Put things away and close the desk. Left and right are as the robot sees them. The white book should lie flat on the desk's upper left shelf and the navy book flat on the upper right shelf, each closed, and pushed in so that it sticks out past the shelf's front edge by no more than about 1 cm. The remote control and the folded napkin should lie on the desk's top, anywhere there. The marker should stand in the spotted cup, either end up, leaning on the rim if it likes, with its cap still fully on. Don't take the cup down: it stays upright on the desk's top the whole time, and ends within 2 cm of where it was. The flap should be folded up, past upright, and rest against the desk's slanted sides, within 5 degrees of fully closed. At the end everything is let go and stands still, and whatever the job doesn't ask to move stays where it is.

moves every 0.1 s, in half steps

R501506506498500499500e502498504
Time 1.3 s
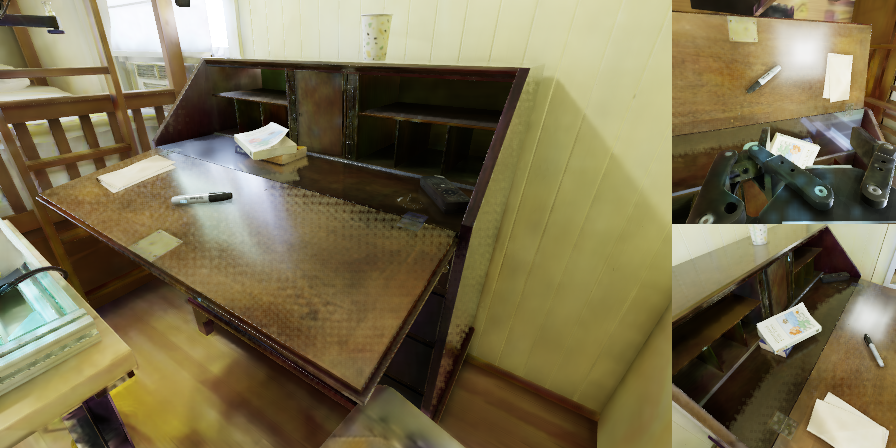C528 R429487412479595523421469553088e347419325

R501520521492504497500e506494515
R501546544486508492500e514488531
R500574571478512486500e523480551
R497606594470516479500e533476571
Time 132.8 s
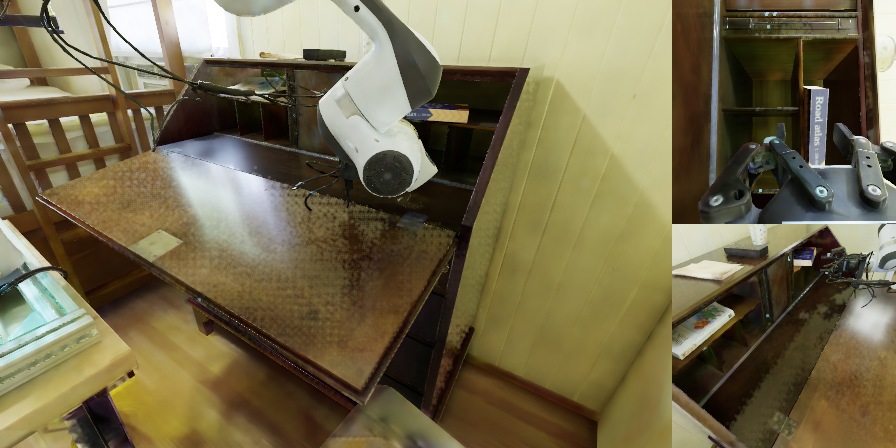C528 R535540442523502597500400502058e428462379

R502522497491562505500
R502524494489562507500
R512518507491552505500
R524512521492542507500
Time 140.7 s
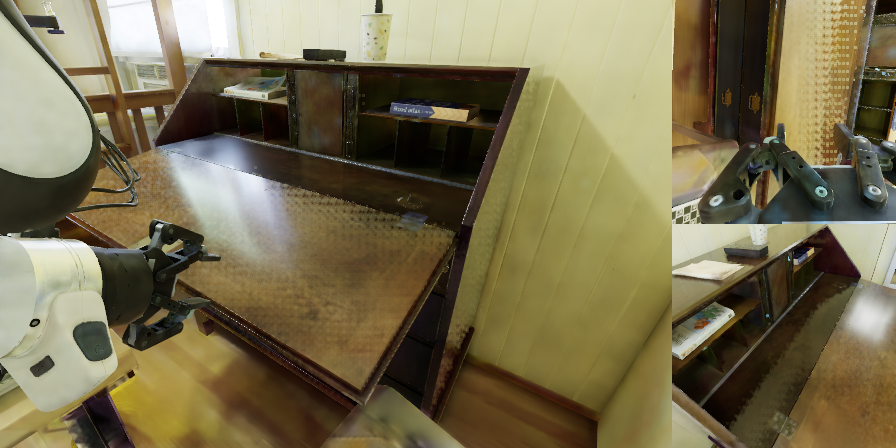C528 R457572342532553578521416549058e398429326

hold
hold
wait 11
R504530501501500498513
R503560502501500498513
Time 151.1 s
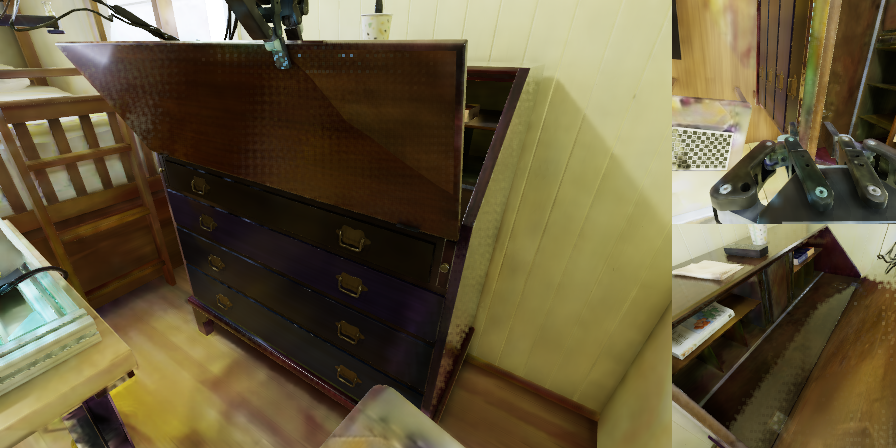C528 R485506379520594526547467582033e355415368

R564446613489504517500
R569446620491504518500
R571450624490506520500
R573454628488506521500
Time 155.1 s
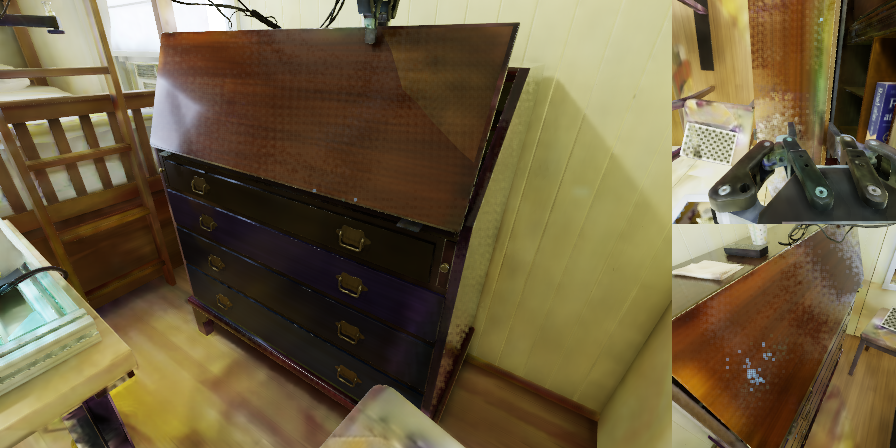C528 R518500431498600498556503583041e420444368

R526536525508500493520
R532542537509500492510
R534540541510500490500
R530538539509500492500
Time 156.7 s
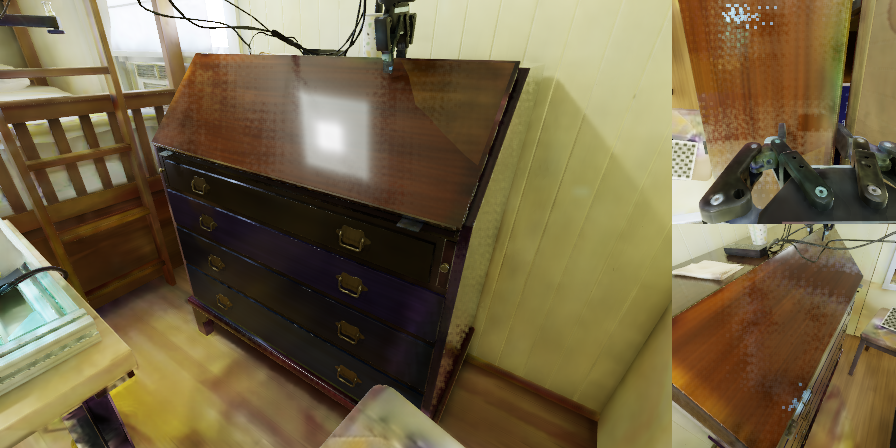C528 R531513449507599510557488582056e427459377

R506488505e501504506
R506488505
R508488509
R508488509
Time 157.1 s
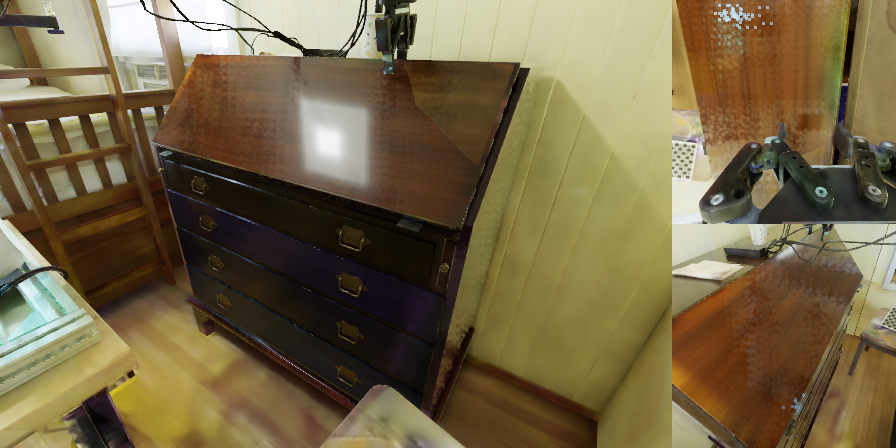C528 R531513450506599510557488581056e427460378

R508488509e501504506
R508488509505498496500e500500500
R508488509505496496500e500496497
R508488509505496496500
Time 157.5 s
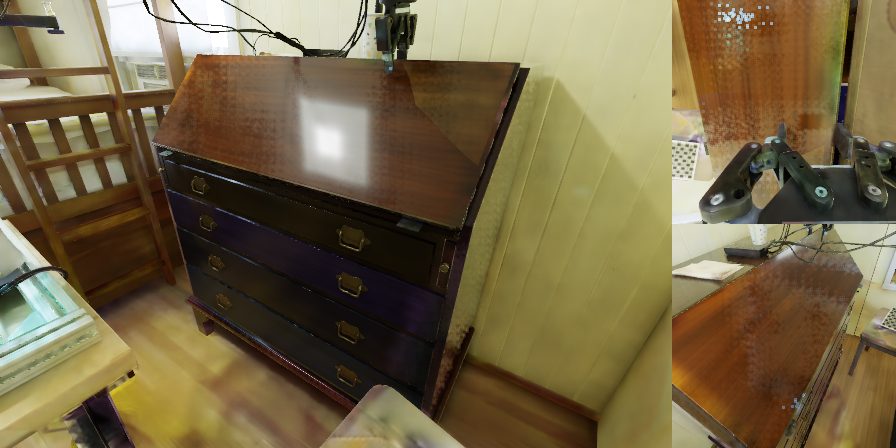C528 R531513450506599509557489581056e427461380

R508488509505496496500
R508488509505496496500
R507490508505496496500
R505494506
R499500504
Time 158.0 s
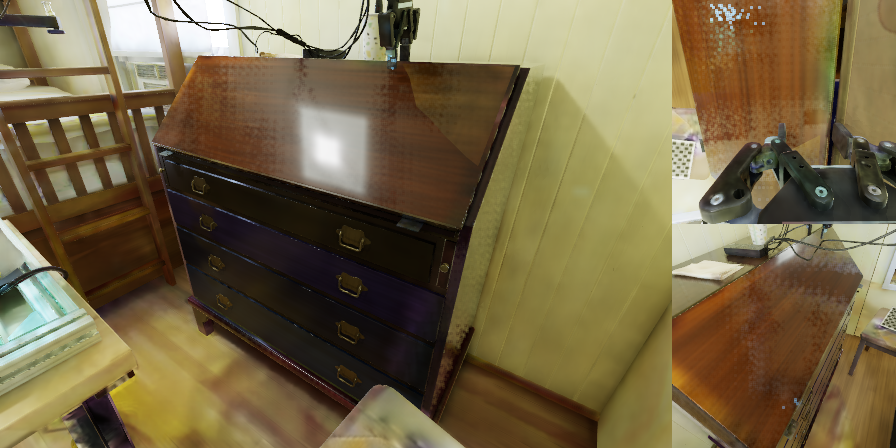C528 R533511450508599511557487581056e427461380

R495506506
R494510508
R494510508
R492508507
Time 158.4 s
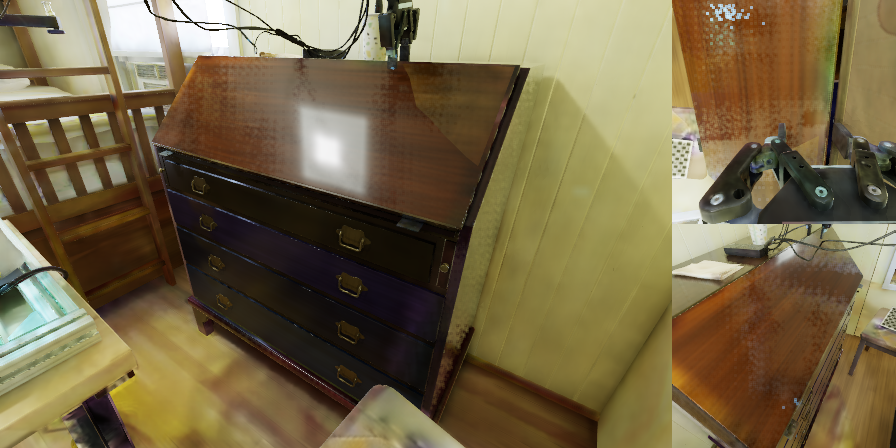C528 R533511451508599511556486582056e427461380

R495506504
R497502500
R497502500
R497502500
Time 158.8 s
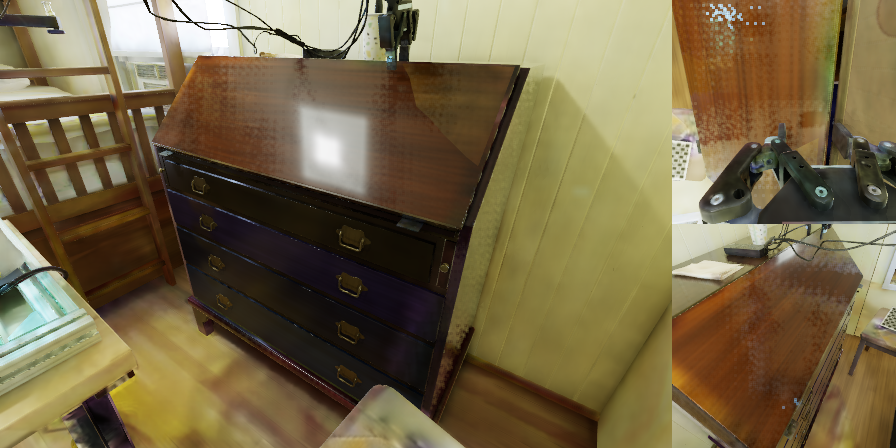C528 R533511451508599512556486582056e427461380

R497502500
R497502500
R497502500
R496502499
R492478494504500498533
R489452489509500495533
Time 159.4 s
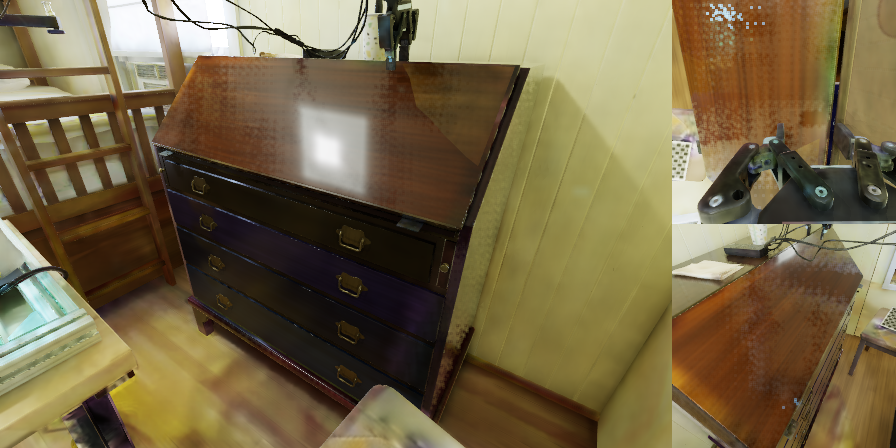C528 R533511451508599513556485582064e427459378

R480424474513500490530
R469402458513500490520
R457392441510502490511
R448392434509500489500
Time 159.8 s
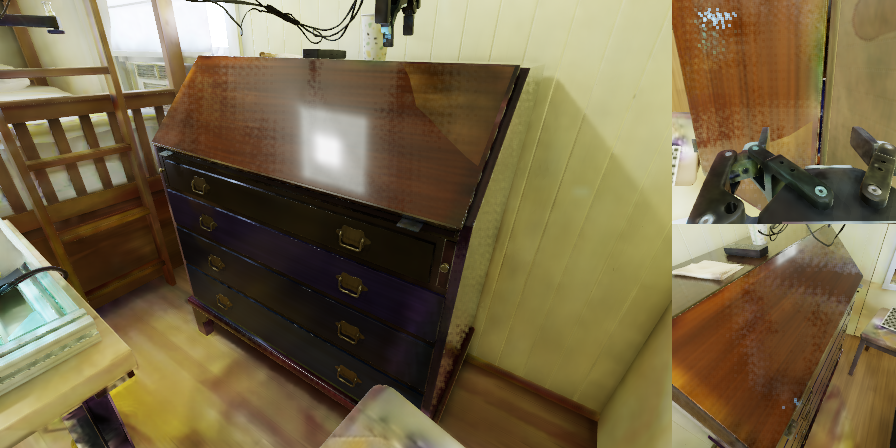C528 R531499447512597522555475579088e423448368

R455424450503500492500
R466456466
R477480484
R487490500
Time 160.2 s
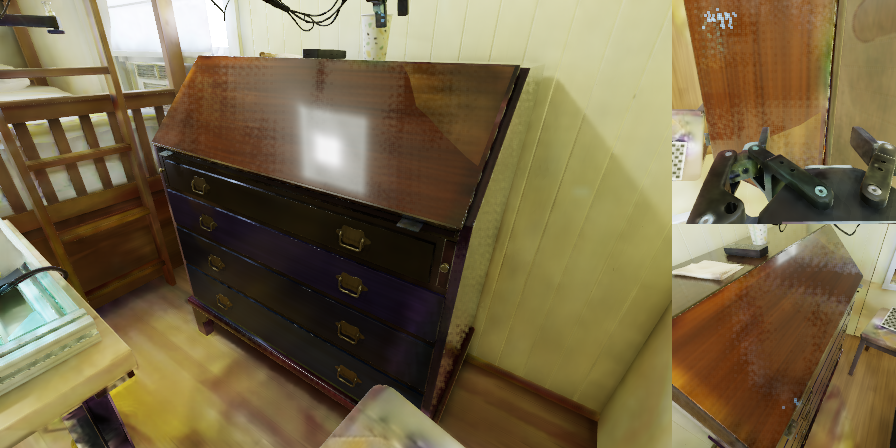C528 R527493442514596522555474579088e416439362

R495488504
R499482502
R500480500
R501482498
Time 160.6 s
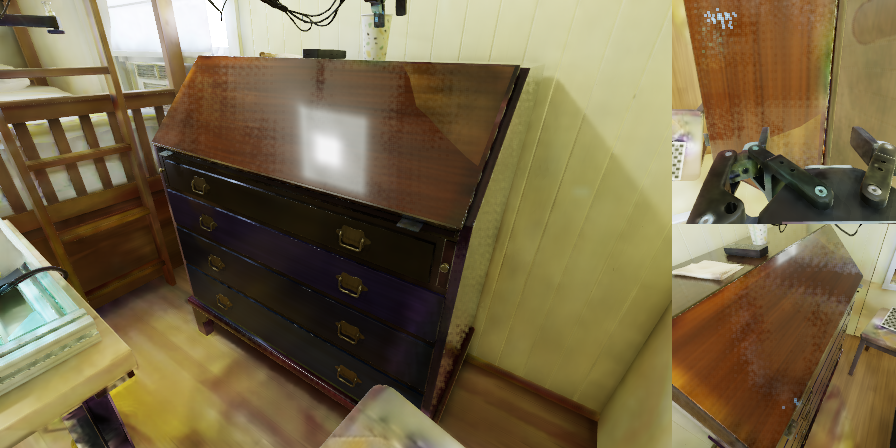C528 R526492442515596523555473579088e416438362

R500490500
hold
hold
hold
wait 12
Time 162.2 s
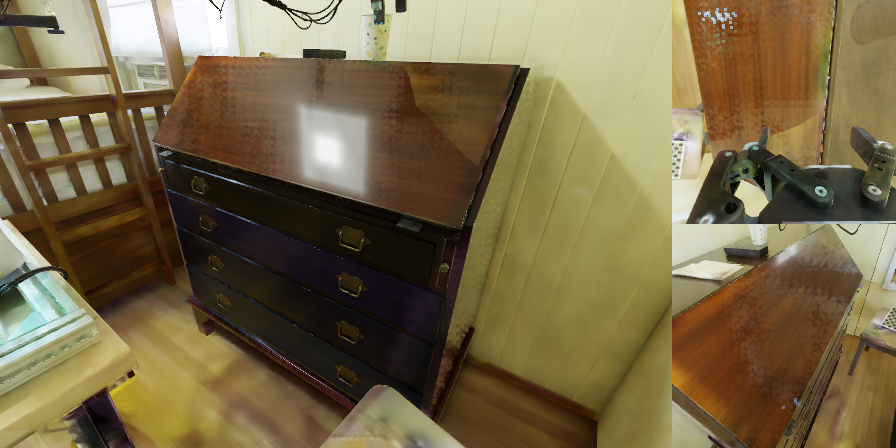C528 R526492442515596523554473579088e415438362

hold
hold
hold
hold
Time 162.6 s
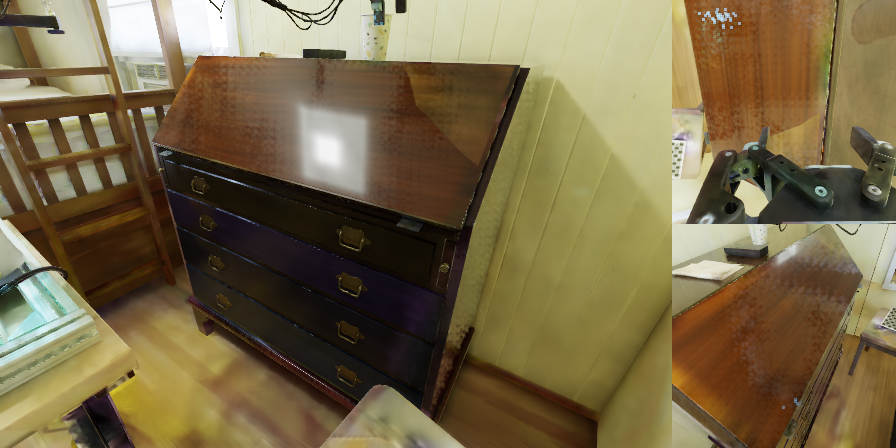C528 R526492442515596522554473580088e415438362

hold
hold
hold
hold
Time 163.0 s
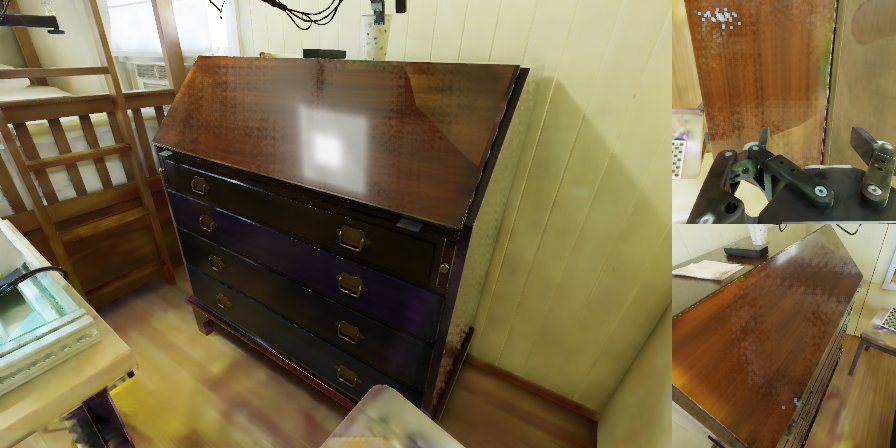C528 R526492442515596522554473580088e415438362

done
